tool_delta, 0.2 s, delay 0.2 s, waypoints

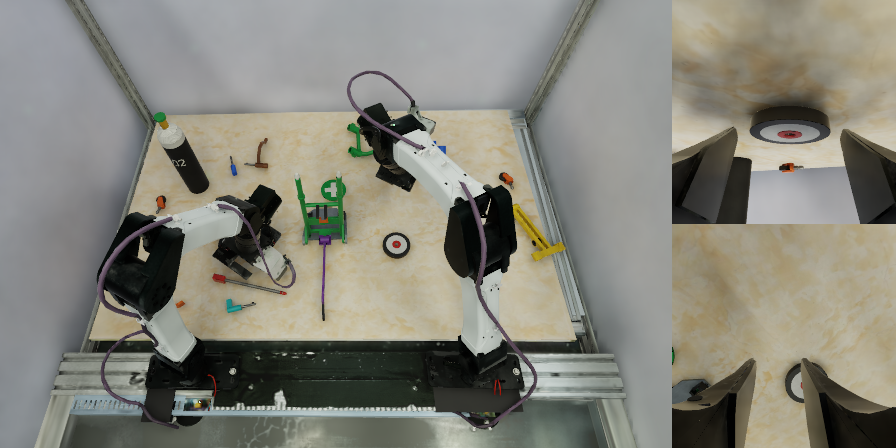R 128 813 572, 35 84 41, 83 -8 -56, 37. L -288 925 465, -22 96 15, -53 1 -85, 87. Camera 946, -3 87 49, 100 4 0

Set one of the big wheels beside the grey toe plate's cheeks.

R500499500500500499500 L498502509498500498501
